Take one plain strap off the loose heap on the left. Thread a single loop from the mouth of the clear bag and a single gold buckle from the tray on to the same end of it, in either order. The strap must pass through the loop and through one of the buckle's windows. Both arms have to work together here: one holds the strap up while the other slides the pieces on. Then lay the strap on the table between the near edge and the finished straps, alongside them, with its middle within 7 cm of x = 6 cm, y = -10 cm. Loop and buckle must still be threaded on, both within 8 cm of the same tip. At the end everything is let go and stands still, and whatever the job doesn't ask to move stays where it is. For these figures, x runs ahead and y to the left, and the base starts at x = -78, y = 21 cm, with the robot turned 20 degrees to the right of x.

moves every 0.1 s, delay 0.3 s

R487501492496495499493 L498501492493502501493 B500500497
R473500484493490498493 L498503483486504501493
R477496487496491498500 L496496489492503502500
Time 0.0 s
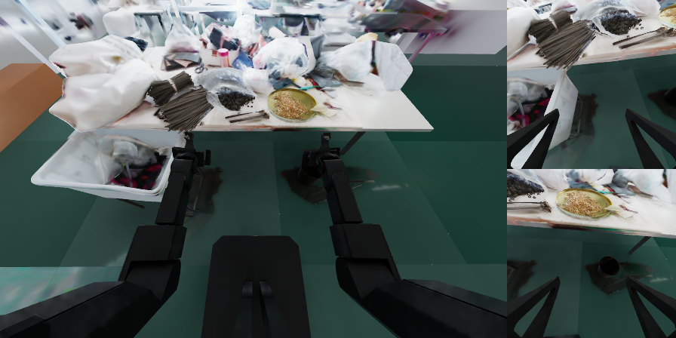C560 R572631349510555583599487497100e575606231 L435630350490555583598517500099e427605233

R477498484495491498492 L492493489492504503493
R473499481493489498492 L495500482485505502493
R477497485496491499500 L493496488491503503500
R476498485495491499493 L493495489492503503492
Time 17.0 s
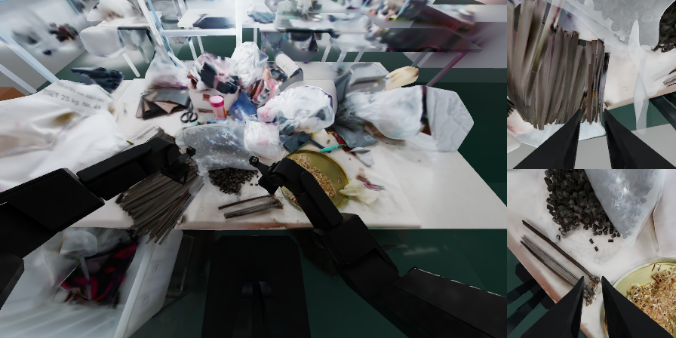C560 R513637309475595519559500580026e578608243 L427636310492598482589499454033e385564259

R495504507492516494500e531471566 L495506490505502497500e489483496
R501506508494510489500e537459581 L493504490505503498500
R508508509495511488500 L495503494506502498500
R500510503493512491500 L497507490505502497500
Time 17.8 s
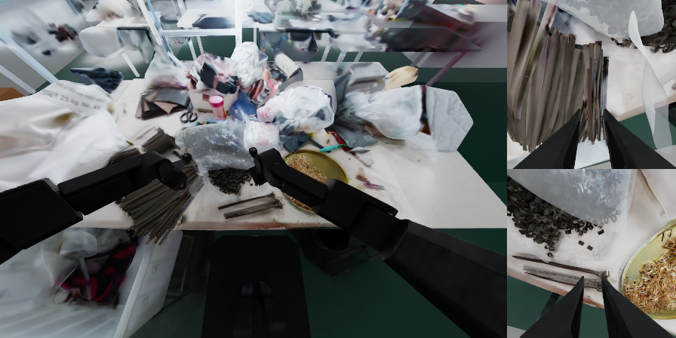C560 R510639313495600507590501544026e580594273 L426642306500600499587499450033e380559253

R492516494504516502500e485508495 L498512495
R496516496504517501500e486506497 L497513495
R497515497505514499500 L498512496
R493511500507515501500 L501513496
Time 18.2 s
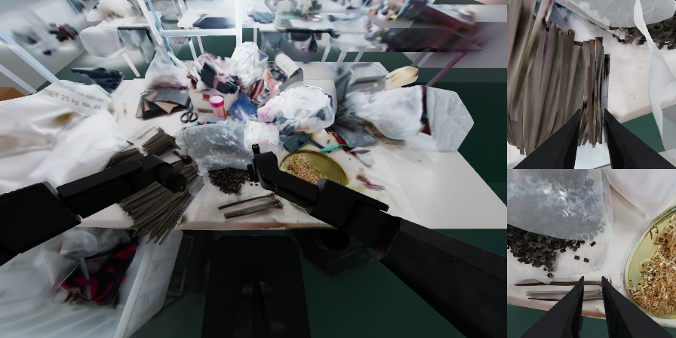C560 R509641318498598521598498521026e575594275 L425644306501600501586500450033e380559252

R492515495505516502500 L504515495
R496518493504517502500 L504515495
R499521495501510501500 L503515494
R499522495498503500500 L502513495
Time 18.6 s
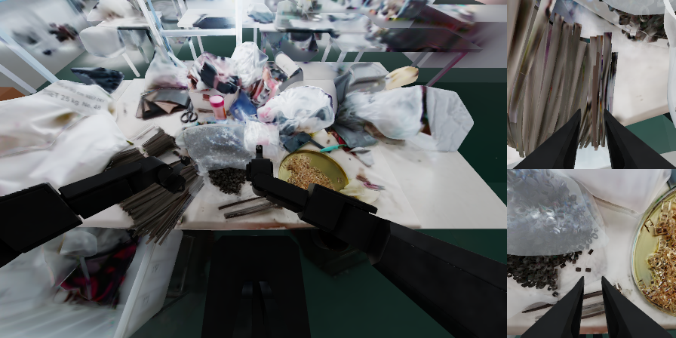C560 R507643320502595532600498499026e570597273 L423647306500600501587501451033e380560252

R501522495497502499500 L504511495
R501516494497502499500 L504509495
R498514492497501500500 L504508495
R499514493 L504508495
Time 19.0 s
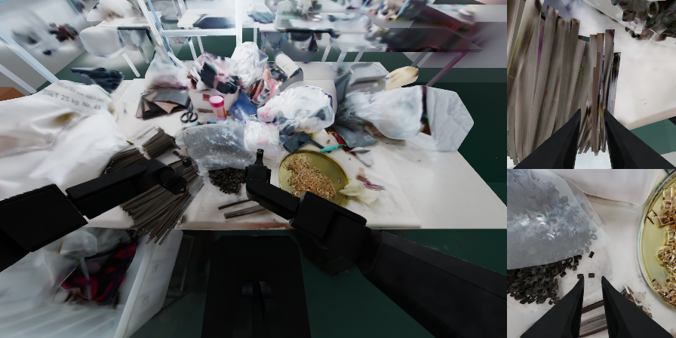C560 R507649321505593537599500487026e564601267 L423650306500600501587501451033e381562253

R500516491497501501500 L504509495
R500516491497501501500 L505509495
R499515492 L504508495
R499514492 L504508494
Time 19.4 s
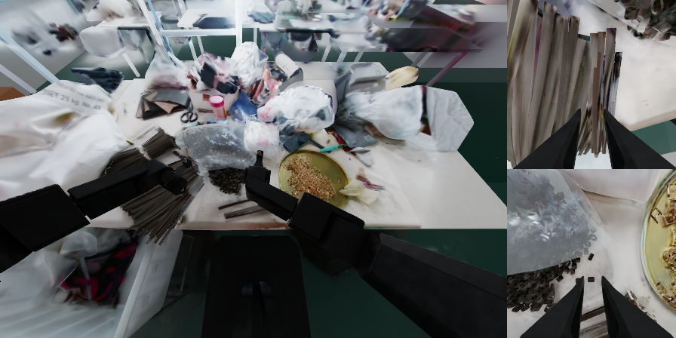C560 R507652321505593536599499487026e563602266 L423651306499600501587501451033e381562253

R499512491 L504508495
R499509491 L504507494
R499507492 L504506495
R498506493 L504505495
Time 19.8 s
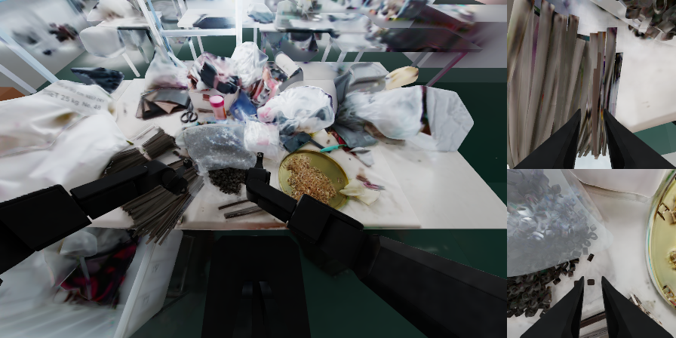C560 R507655321505593536599500487026e563603264 L423652306499600501587501451033e382563253

R498506493 L504505495
R498507493 L504505495
R499506494 L503504496
R500503496 L501502498
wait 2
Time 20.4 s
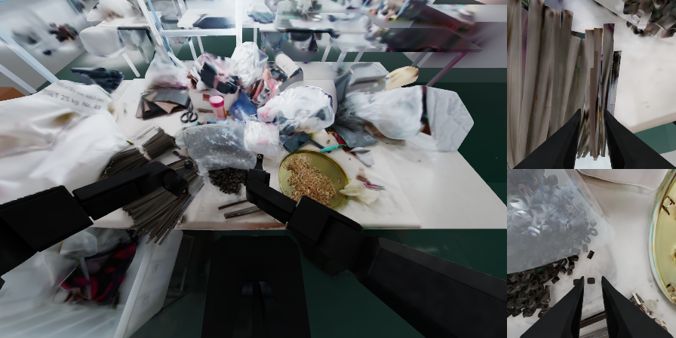C560 R506656320505594535599500486026e562603263 L424653305500600500587500450033e382563253

hold
R499502499 L501502499
R499505498 L502504498
R498507496 L504505497
R498507495 L505505497
R498504497 L503503499
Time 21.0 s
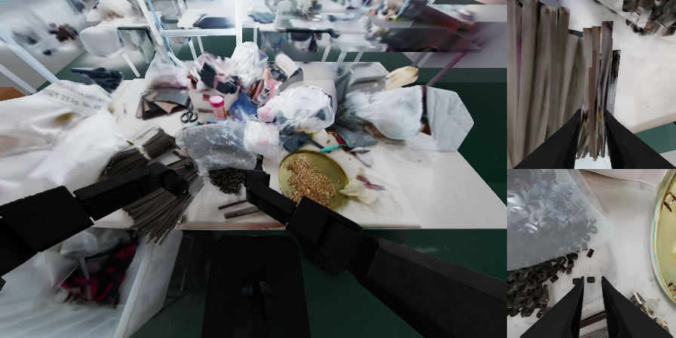C560 R506657319505594535599500486026e562603263 L424654305500600500587500450033e382564253

R499502499
hold
hold
hold
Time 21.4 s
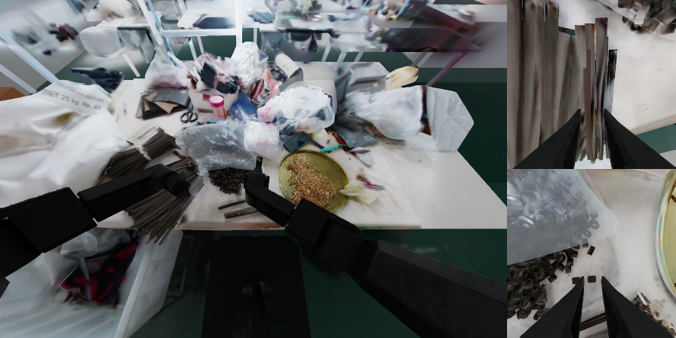C560 R506658318505594534599500486026e561604261 L425655304500600500587500450033e383565253

R500501500500500500495 L500500500500500500495
R500501500500500500495 L500500500500500500495
hold
hold
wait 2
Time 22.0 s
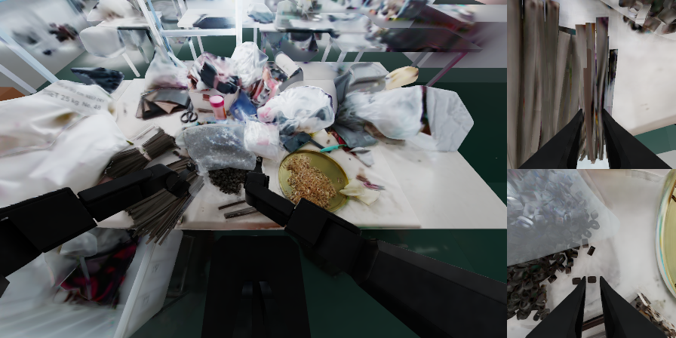C560 R506659318505594534599500486021e561604261 L425655304500600500587500450029e383565253

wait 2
R500502500 L500501501
R500504500 L500503500
R500506499 L500504500
R500507499 L501505500
R500506499 L501505500
R501506499 L501506499
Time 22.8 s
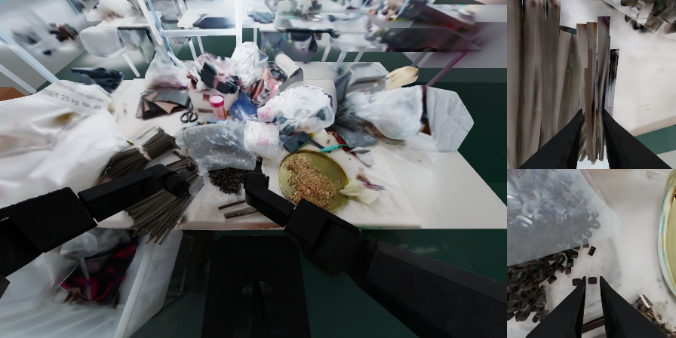C560 R506660318505594534599500486021e561604261 L425656304500600500587500450029e383565253

R501503500 L500504499
R501503499 L500502499
R502503499
R502503499
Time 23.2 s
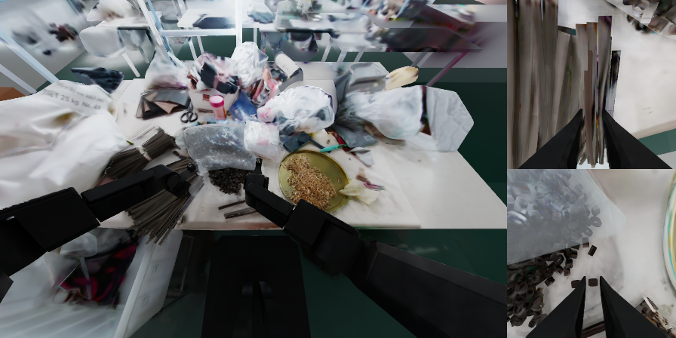C560 R505661318505594535599500486020e560605260 L425657305500600500587500450029e384566254

R502503499
R502503499
R502503499
R502503499
R502503499
R502503499
R502503499
R502503499
R502503499
R502503499 L501502500
R502503499 L500504500
R502503499 L500503500
R502503499 L500502499
R502503499
R502503499
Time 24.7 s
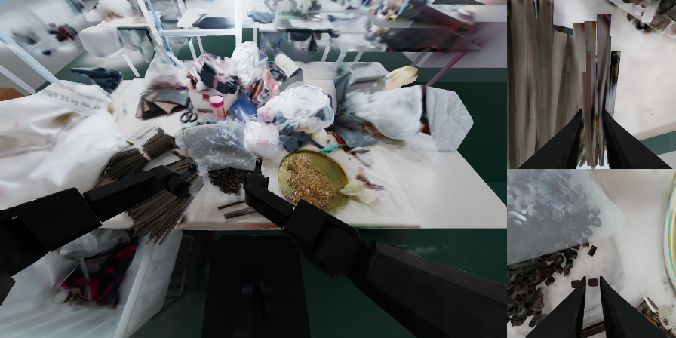C560 R505661318505594535599500486020e560605260 L425658304500600500587500450029e384566254

R502503499
R502503499
R502503499
R502503499
R502503499
R502503499
R502503499
R502503499
R502503499
R502503499 L500503499
R502503499 L500504499
R502503499 L499504499
R502503499 L499504500
R502503499 L499504499
R502503499 L499504500
R502503499 L499504499
R502503499 L499504499
R502503499 L499504499
R502503499 L499504499
R502503499 L500504499
R502503499 L500504500
R502503499 L500504499
R502503499 L499504499
R502503499 L500504499
R502503499499500499480 L500504500500500500471
R502503499499500499480 L499504499500500500471
R503503499500500499489 L504504496499500499485
R503503500500500499489 L504503494499500499493
R503503499499500499489 L504503494499501499493
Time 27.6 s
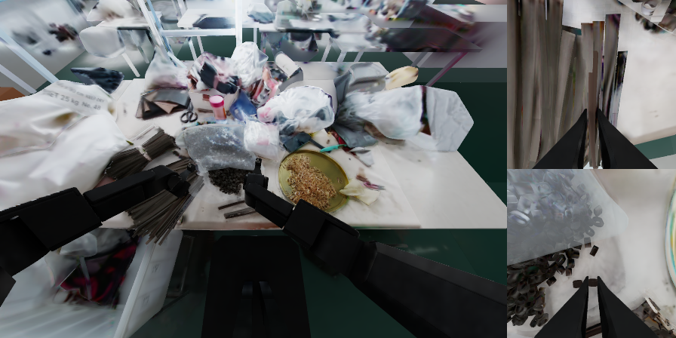C560 R505661318504594535599500486012e560605260 L424658305499600501587502450011e384567254

R503503499 L504503494499501499493
R503503499 L504503494
R503503500 L505503494
R503503500 L504503494
R503503499 L505503494
R503503499 L504502494
R503503500 L504502494
R502503500 L504502494
R503503499 L504503494
R503503499 L504503494
R503503500 L505502494
R503503499 L504502494
R503503499 L504503494
R503503500 L504503494
R502491500 L503491496
R501480500 L502480497
R497469503504496500490 L500470499500501497493
R496462508509493502490 L500462503503501496493
R499460510514489503490 L497457504509503494493
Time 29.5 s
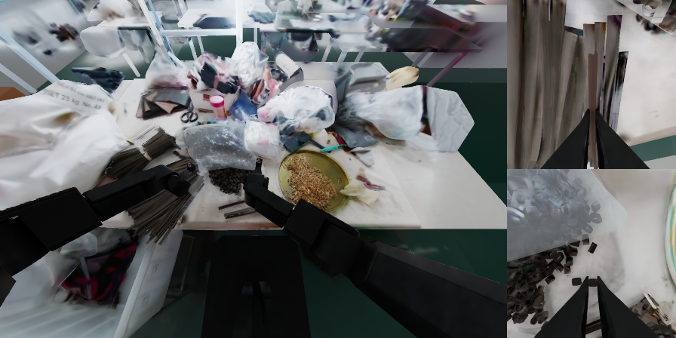C560 R505661317505595532599500485012e560605260 L424658306499600502587502450007e384567254

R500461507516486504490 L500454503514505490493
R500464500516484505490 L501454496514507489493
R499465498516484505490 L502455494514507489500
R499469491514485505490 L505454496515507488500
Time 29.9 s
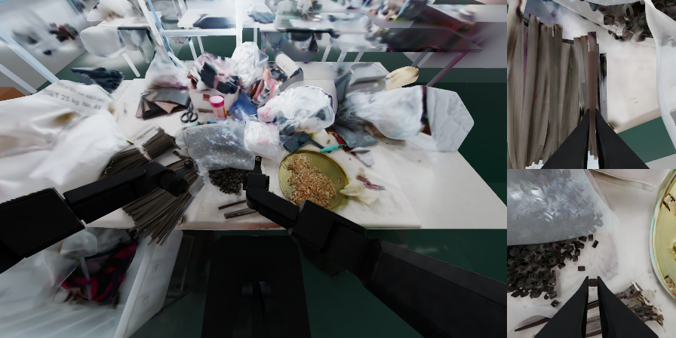C560 R505651316500592539600502494012e566604261 L427647304507600506585498447004e379560250

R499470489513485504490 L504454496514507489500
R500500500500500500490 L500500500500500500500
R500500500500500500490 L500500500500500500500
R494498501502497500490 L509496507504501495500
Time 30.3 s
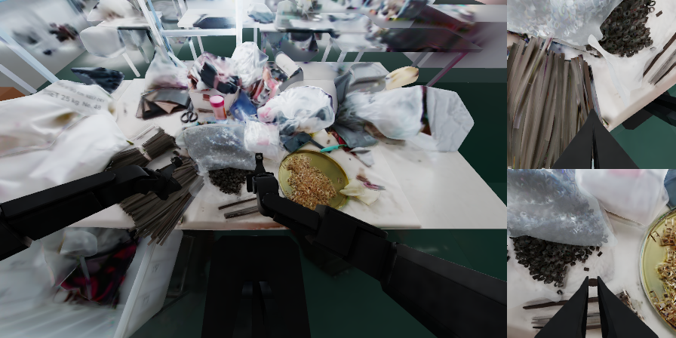C560 R505640316485582555599507516012e576603259 L430634302525594524578495438000e373550242

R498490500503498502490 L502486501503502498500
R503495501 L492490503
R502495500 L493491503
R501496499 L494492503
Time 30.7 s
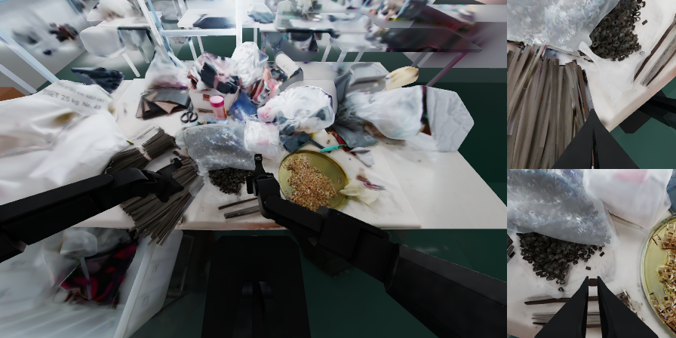C560 R504640315484582555598507518012e577603259 L432634301529592525577493437000e372549241

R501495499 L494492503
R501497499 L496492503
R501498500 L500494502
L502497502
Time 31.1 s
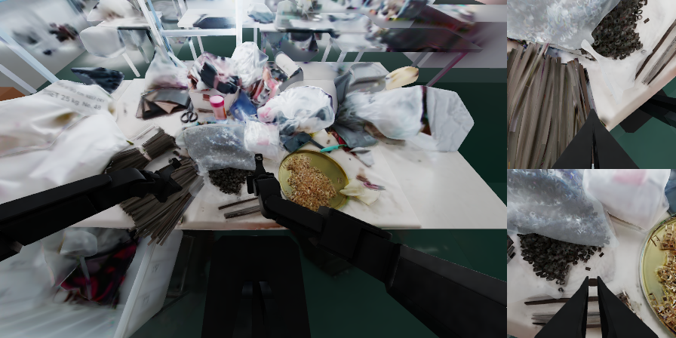C560 R504639315484581556598507518012e578603259 L431633301528593525578494437000e372548241

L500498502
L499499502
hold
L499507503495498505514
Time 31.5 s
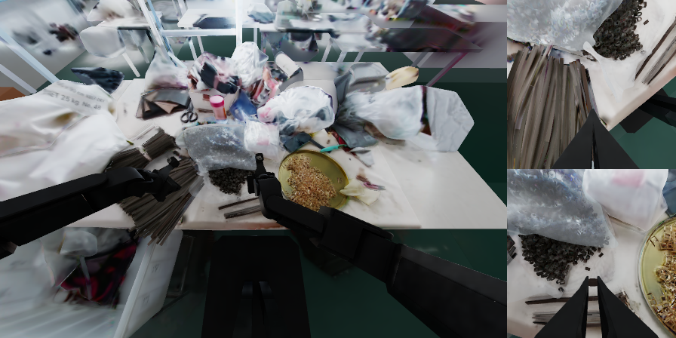C560 R505639315483581556598507518012e579603259 L430632301528592526577494437000e372547241

L499515505490495510508
L506518512491495510512
L514522511490496508505
L509524508489495509510
L504522511490495510508
L505523510493496507507
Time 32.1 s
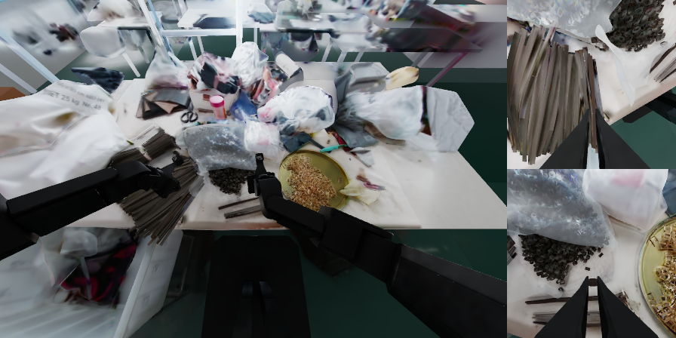C560 R505639315483581556598507518012e579603259 L428636302513598514582497443010e374552244

L506524509496498505500
L503523504497499503500
L503520503
L503517503
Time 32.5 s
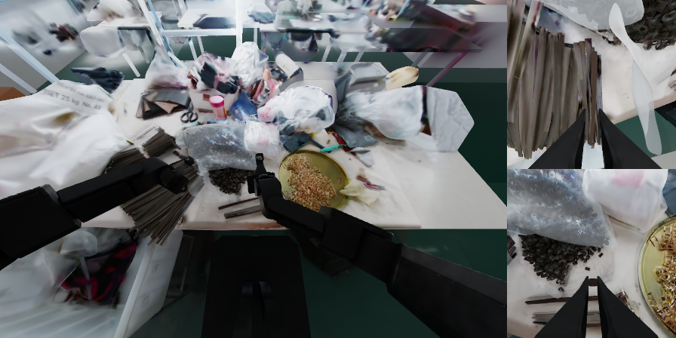C560 R505639315483581556598507518012e579603259 L429644304501600502586500449019e380561251

L504512502
L506511501
L506511500
L506513500
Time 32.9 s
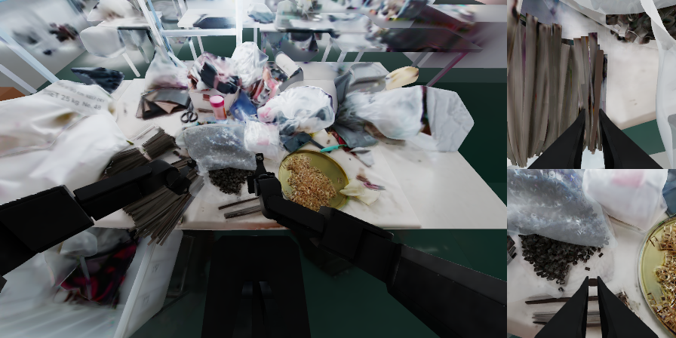C560 R505639315483581556598507518012e579603259 L428649305499600500587501450020e382564253

L506513499
L506513499
L506512499
L506510498
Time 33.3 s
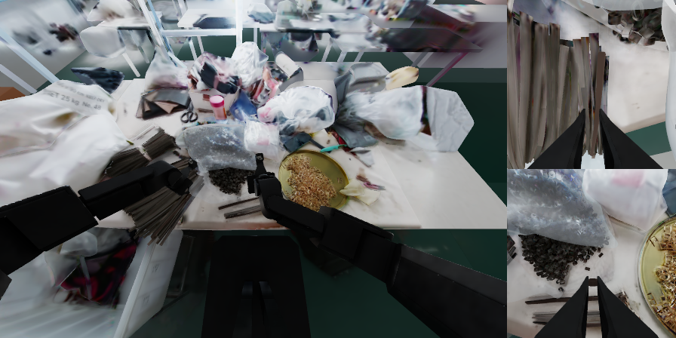C560 R505639315483581556598507518012e579603259 L428652305499600500587501450020e383565254

L506508498
L506507498
L506506498
L506506498
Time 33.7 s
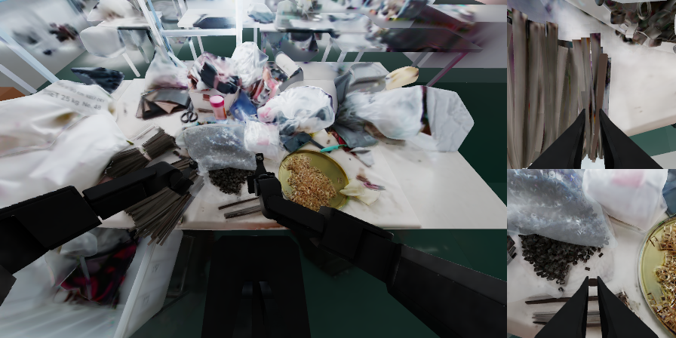C560 R505639315483581556598507518012e579603259 L428654306499600500587501450020e384566254

L506506498
L506505498
L502503498
L500502498
L499501499
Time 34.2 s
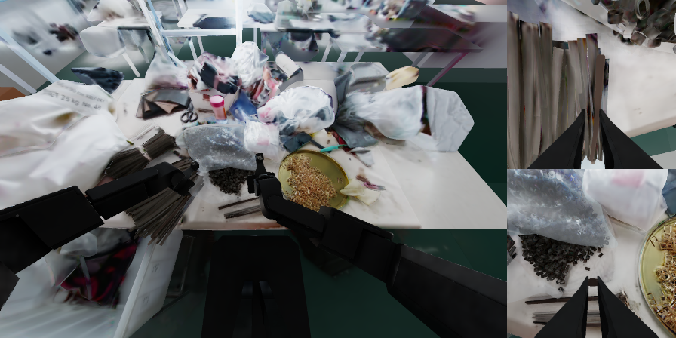C560 R505639315483581556598507518012e579603259 L429655306499600500586501450020e385567255

L500501498
hold
L501502496
L503503495
L503502496
L504502496
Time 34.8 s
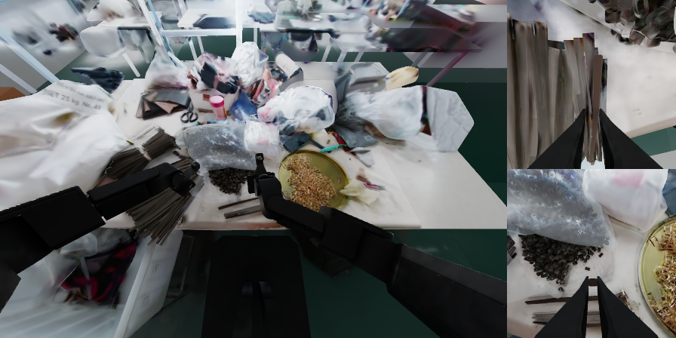C560 R505639315483581556598507518012e579603259 L429655305499600500586501449020e385567255

L505502496
L505501496
L505500497
L505498500
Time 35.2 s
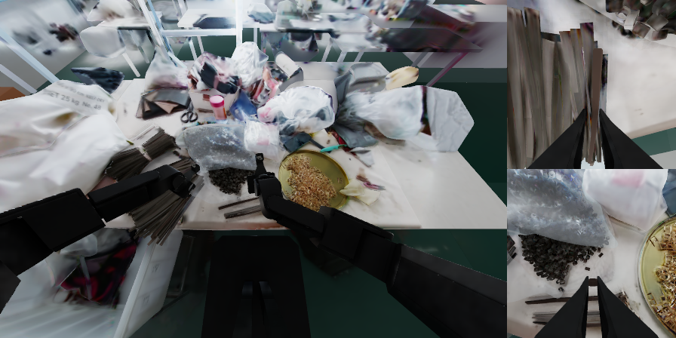C560 R505639315483581556598507518012e579603259 L429657304498600499587501450020e385568254

L505498501
L505498501
L505498501
L504498501
L502499501
hold
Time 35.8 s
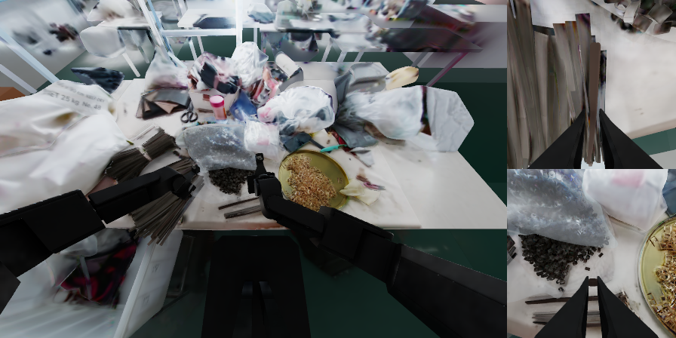C560 R505639315483581556598507518012e579603259 L429657303498600499587501450020e385568254

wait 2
L501501502
L503503502
L502505502
L500505502
L496506501
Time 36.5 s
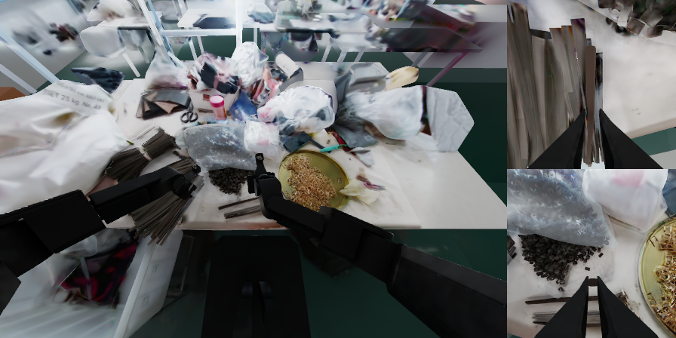C560 R505639315483581556598507518012e579603259 L431657303499600499586500449020e385568254

L495507501
L494506501
L495506501
L494506500
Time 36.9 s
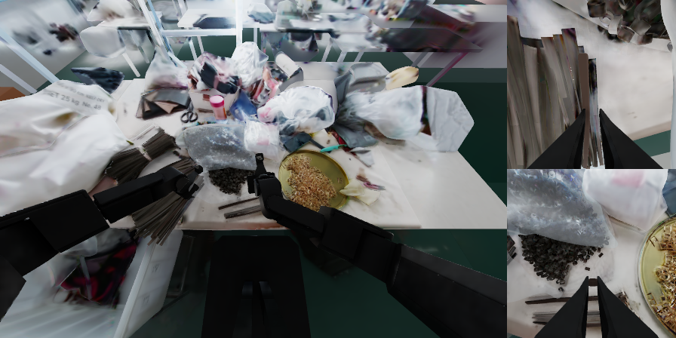C560 R505639315483581556598507518012e579603259 L433658303500600500586500449020e386569254

L494506500
L495506500
L494506500
L495506500
L495505500
L495505500
L494505501
L495505500
L494506500
L495506500
L494503500
L494500500
L495498501
L495496501
L495496501
L494497501
L495498502
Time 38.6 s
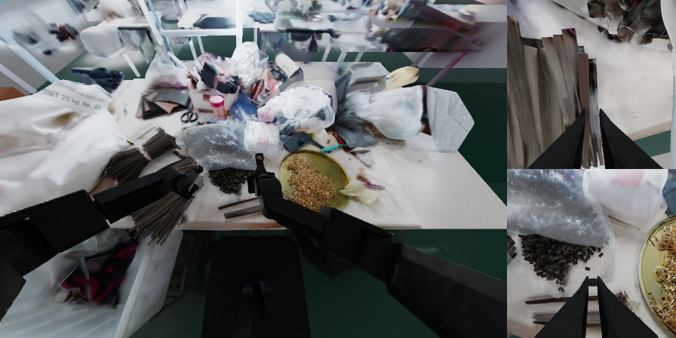C560 R505639315483581556598507518012e579603259 L433658303500600500586500449020e386569254

L495498502
L494498502
L496499501
L498499501
L498499501
L498499501
L498499501
L498499501
L498499501
L498499501
L498499501
L498499501
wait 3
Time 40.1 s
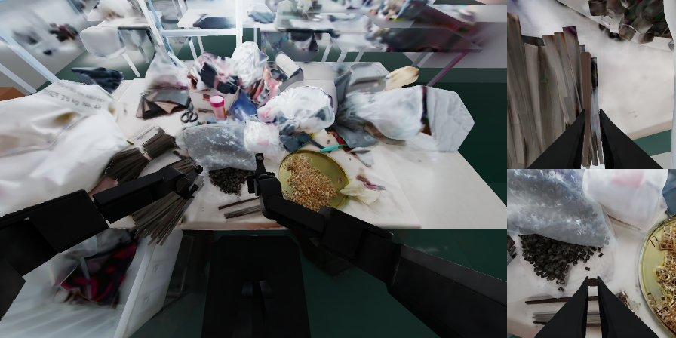C560 R505639315483581556598507518012e579603259 L432658303500600500586500449020e386569254

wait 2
L499500501500500500506
L498500502500500500506
L498502501
L498504500
L498504499
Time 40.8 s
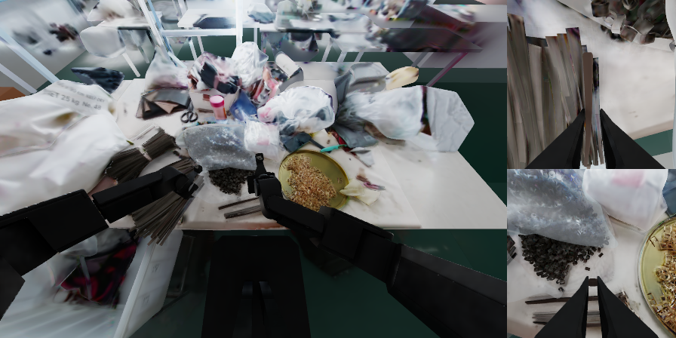C560 R505639315483581556598507518012e579603259 L432657303500600500586500449023e386569254

L499504499
L498504499
L498503499
L499503499
L499503499
L499503499
L500502499
L501502499
L502502499
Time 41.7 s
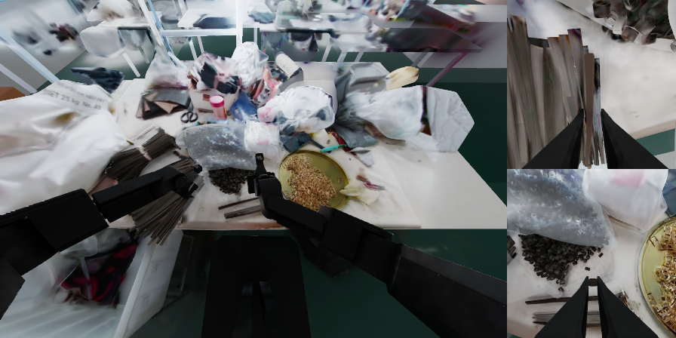C560 R505639315483581556598507518012e579603259 L431657304499600500586500449025e386569254

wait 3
L500502500
L500503500
L499504500
L500504499
L501503499
L502502499
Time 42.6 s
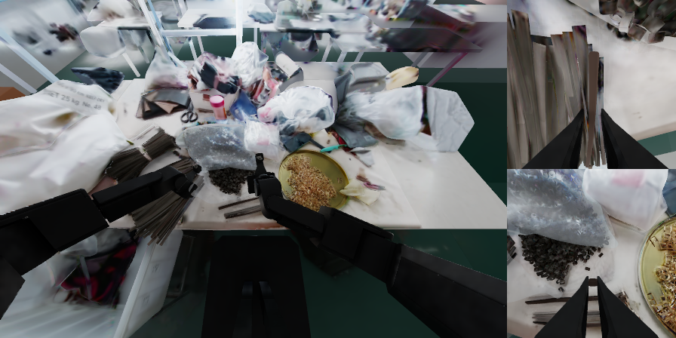C560 R505639315483581556598507518012e579603259 L431658304499600500586501449025e386569254

L502502499
L502502499
L502502499
L502502499
L502501499
L502500500
L502500500
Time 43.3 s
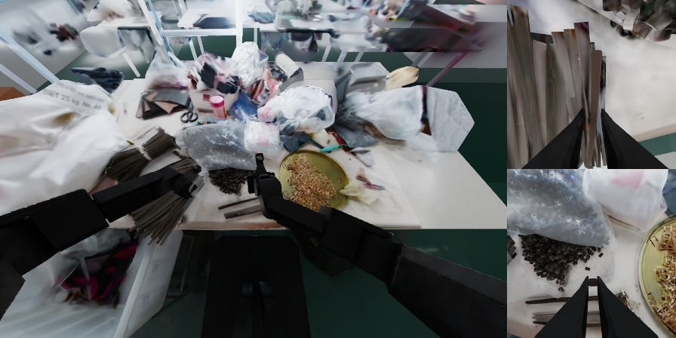C560 R505639315483581556598507518012e579603259 L430659304499600500586501450025e386569254

L502500500
hold
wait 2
L500500500500500500474
L500500500500500500474
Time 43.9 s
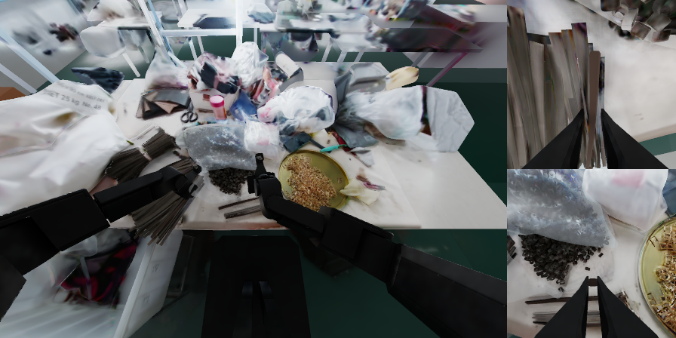C560 R505639315483581556598507518012e579603259 L430659304499600500586501449025e386569255

L501500499500501500487
L501500499500501500492
L501500499500500500492
L500501499500500500492
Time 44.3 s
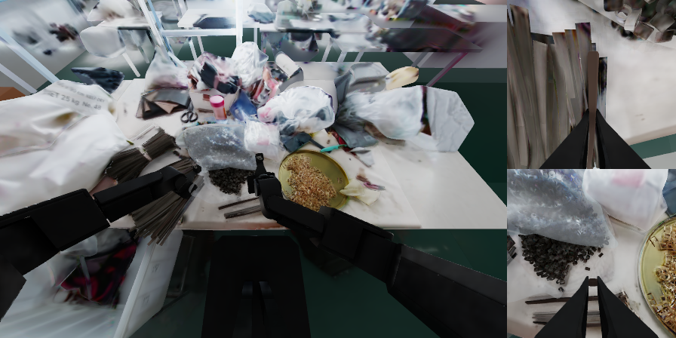C560 R505639315483581556598507518012e579603259 L430659304499600500587501450009e386569255

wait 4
L500498499
L499496499
L499494500
L499492501
L501492501
L502493502
L502494503
L501494503
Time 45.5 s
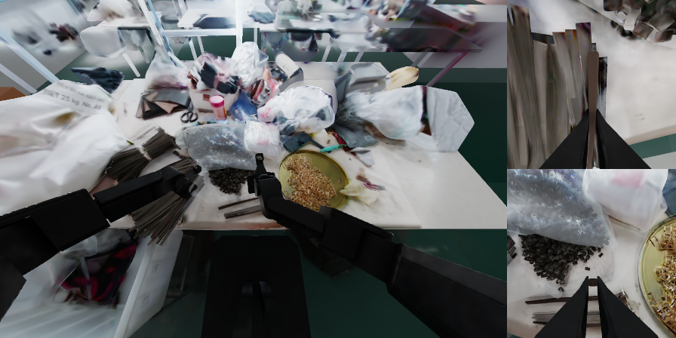C560 R505639315483581556598507518012e579603259 L430659304498600500587501450009e386569255

L501494503
L501494503
L501494503
L500496503
L500497503
L499498503
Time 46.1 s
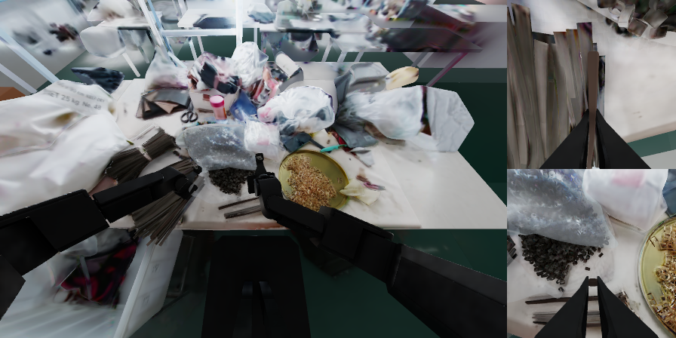C560 R505639315483581556598507518012e579603259 L431658303499600499586501449009e386569254

L500498503
L499498503
L499498503
L499498503
L499499503
L499499503
L499499503
L499499503
L499501503501500500509
L499503502
L499503501
L499503500
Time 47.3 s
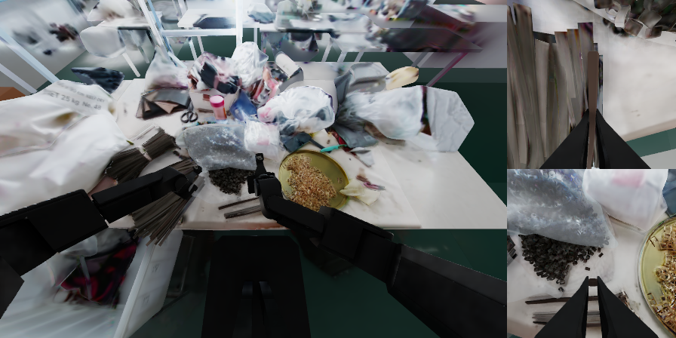C560 R505639315483581556598507518012e579603259 L431658303499600499586500449009e386569254

L499504499
L499504499
L499503499
L498503499
